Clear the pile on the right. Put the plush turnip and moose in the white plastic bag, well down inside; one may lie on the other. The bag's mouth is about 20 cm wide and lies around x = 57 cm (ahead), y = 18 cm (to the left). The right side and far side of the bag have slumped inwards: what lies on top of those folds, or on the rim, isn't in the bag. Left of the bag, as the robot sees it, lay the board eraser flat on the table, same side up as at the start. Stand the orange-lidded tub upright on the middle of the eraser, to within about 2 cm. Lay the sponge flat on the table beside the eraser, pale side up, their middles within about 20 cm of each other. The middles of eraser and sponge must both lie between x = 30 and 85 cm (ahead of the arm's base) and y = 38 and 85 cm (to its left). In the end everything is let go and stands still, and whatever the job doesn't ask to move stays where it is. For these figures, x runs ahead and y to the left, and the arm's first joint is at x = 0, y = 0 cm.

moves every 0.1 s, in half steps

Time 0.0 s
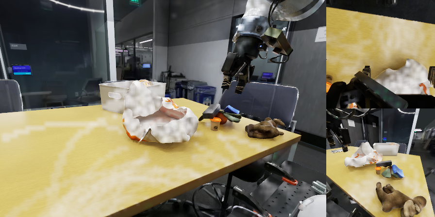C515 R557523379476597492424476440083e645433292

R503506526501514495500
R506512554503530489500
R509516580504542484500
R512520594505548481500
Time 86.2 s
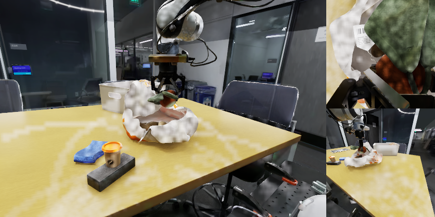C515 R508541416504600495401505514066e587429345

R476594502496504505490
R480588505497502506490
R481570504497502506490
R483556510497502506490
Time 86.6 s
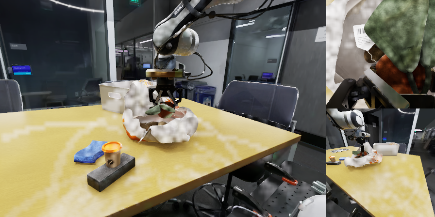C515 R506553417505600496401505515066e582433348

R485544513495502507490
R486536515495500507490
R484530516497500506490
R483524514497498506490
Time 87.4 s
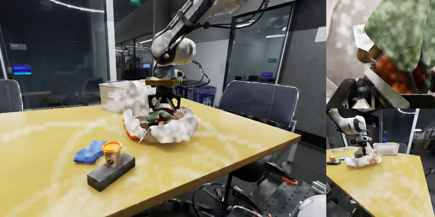C515 R505560420504600495401505516066e578436351

R485518511497498506490
R483514507497498506490
R484508504497498506518
R486506503497498506518
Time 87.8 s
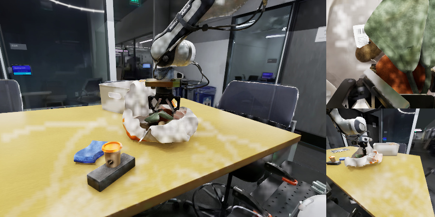C515 R505562421504600496401505516068e577437352

R485504502497498506518
R487506501497498506512
R489506501496498505500
R494508501
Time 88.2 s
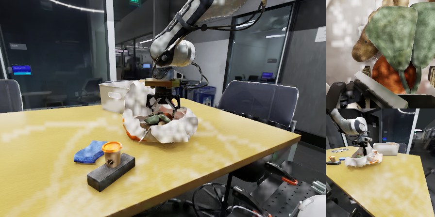C515 R504562422502600494401503516083e576437352

R496506500
hold
hold
hold
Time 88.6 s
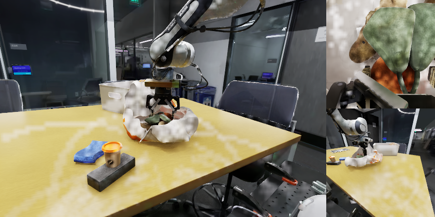C515 R503563422502600494401503515083e576438353

hold
hold
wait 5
R503454498
R503410498
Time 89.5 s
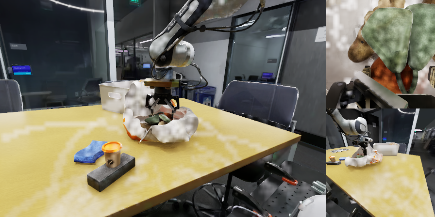C515 R502561422501600494401502515083e577437353

R509370492
R519344485
R531338473
R542342465
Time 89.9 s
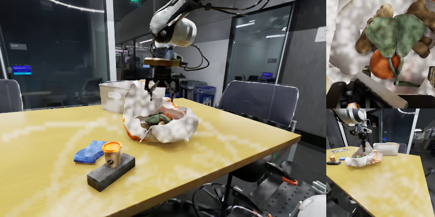C515 R502540421499600493401500514083e583432349

R540392470503502494500
R534440478503502494500
R526482485502504492500
R522506490502504492500
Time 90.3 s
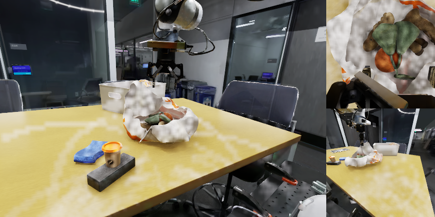C515 R504529419498600493401499514083e589429345

R521512493502504492500
R519508494502504492500
R514504497503502494500
R510498497
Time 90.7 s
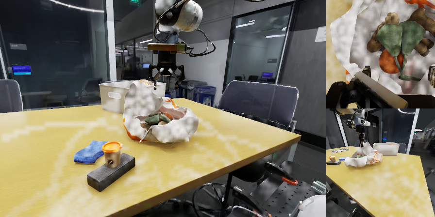C515 R506530418501600493401502515083e589429344

R506496499
R505494497
R503494498
R503494498
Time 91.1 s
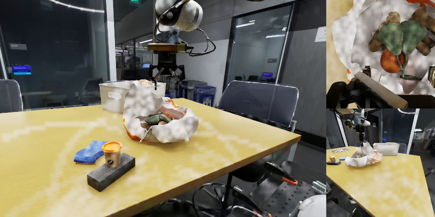C515 R506530418502600494401503515083e589428344

R502496499
hold
hold
hold
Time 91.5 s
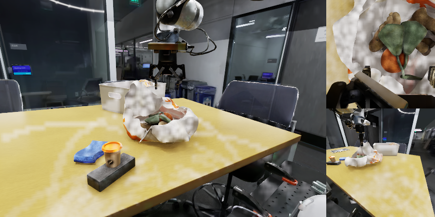C515 R506529418502600494401503515083e589428344

hold
hold
hold
hold
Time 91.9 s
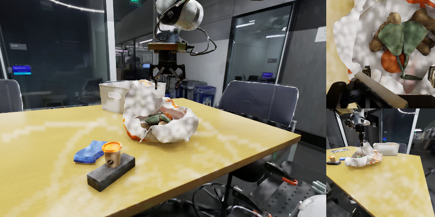C515 R506530418502600494401503515083e589428344

hold
hold
hold
hold
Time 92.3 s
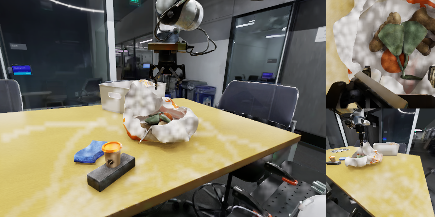C515 R506530418502600494401503515083e589428344

hold
hold
hold
hold
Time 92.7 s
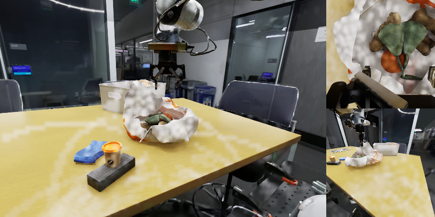C515 R506530418502600494401503515083e589428344

done
